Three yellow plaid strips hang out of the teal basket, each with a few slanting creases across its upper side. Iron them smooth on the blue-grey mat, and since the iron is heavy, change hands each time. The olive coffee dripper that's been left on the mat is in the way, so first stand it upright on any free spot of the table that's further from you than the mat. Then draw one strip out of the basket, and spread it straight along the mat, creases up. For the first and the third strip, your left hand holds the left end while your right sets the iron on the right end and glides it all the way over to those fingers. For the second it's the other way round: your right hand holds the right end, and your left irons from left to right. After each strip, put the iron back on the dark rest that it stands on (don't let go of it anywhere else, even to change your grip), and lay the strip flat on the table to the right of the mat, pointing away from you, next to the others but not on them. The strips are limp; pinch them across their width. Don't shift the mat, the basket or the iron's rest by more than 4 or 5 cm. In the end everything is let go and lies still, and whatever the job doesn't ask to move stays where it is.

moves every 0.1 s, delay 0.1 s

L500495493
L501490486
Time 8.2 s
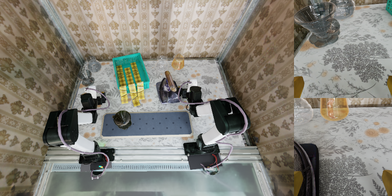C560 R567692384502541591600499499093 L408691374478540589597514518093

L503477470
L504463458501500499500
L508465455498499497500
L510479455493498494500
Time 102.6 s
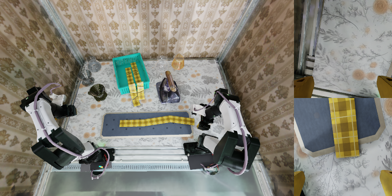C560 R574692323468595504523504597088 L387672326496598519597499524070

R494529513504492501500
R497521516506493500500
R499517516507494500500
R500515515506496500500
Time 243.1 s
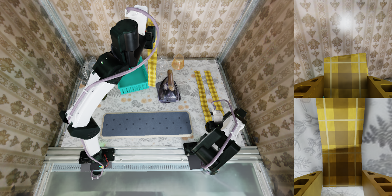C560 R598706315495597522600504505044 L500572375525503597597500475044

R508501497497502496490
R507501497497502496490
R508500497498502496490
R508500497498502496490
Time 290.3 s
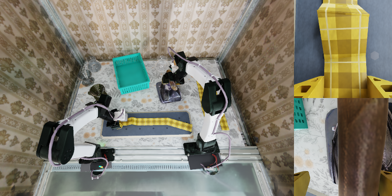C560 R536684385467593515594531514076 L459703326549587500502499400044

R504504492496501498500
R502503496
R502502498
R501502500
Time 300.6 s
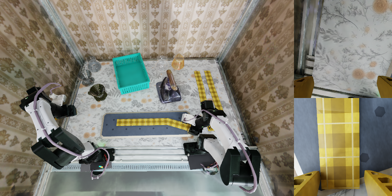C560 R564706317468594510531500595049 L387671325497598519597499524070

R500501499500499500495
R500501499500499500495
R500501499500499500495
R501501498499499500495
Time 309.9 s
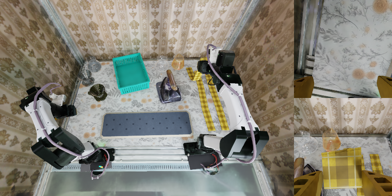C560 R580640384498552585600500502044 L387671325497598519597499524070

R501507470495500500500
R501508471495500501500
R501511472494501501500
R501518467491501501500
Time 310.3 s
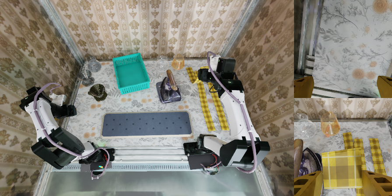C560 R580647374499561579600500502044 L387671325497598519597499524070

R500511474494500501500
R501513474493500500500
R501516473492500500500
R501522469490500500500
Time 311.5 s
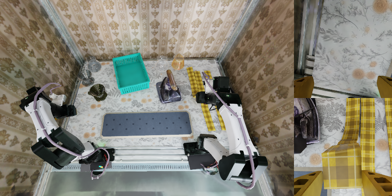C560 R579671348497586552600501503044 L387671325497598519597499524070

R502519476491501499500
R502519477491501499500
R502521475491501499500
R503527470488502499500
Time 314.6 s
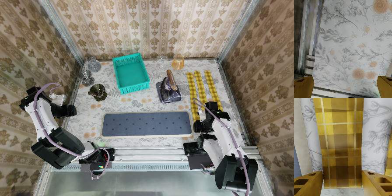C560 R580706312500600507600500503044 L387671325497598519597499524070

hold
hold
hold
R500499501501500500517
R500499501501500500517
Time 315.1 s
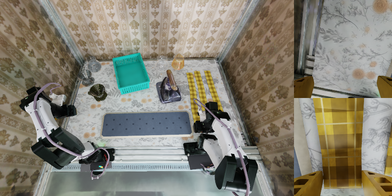C560 R580706312500600507600500503050 L387671325497598519597499524070

R500499501501500500510
R500500502
R500500502
R500500502
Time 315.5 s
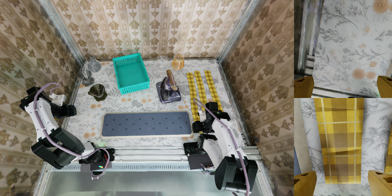C560 R580706312500600507600500503060 L387671325497598519597499524070

R500500502
R500500502
R500500502
hold
R500500502
R500500502
hold
hold
R500500502
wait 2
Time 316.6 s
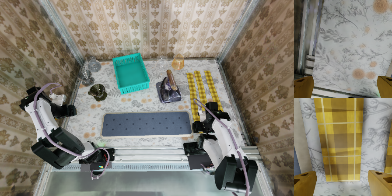C560 R580706312500600507600500503060 L387671325497598519597499524070

hold
R499493502
R499486503
R499468509501500500500
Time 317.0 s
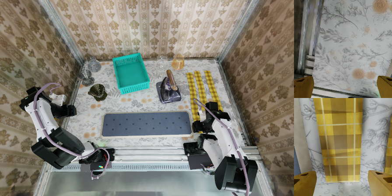C560 R580705313500600508600500502060 L387671325497598519597499524070

R499452514502499500500
R497443519505498501500
R496445517504497501500
R495449516504497502500
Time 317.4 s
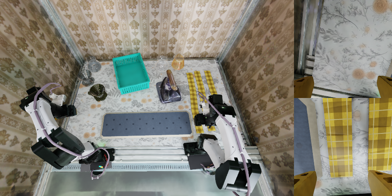C560 R581688322501598519600498502060 L387671325497598519597499524070

R494451518505497502500
R494462514504497502500
R493472510502497502500
R494486502499497503500
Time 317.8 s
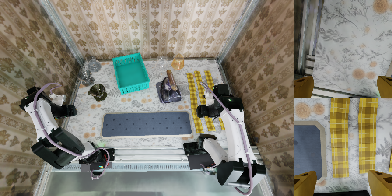C560 R581675328502596527600497504060 L387671325497598519597499524070

R494492499498498503500
R494496498498498503500
R494495498499498502500
R495495499499498502500
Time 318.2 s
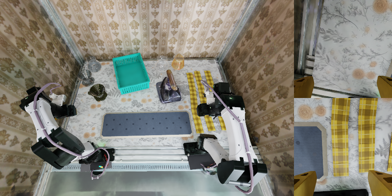C560 R581674328501597526600497504060 L387671325497598519597499524070

R495495500499498502500
R495496500
R496498500
R497499499
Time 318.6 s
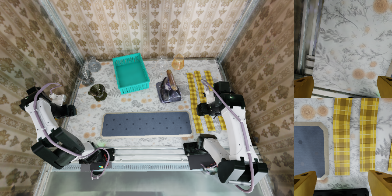C560 R580673328500597525600499505060 L387671325497598519597499524070

hold
hold
hold
hold
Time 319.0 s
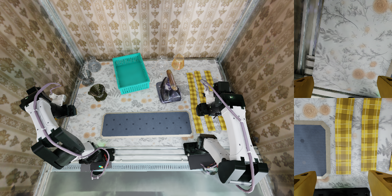C560 R579673328499597525600499506060 L387671325497598519597499524070

hold
hold
hold
hold
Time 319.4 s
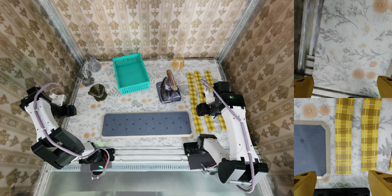C560 R579673328499597525600499506060 L387671325497598519597499524070

hold
hold
hold
hold
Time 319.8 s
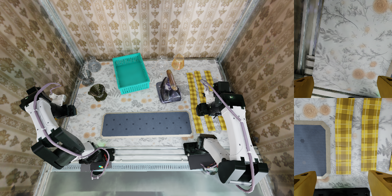C560 R579673328499597525600499506060 L387671325497598519597499524070

hold
hold
hold
hold
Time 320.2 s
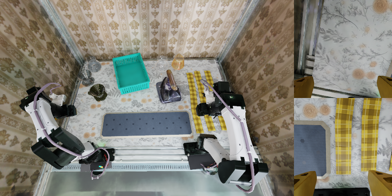C560 R579673328499597525600499506060 L387671325497598519597499524070

done
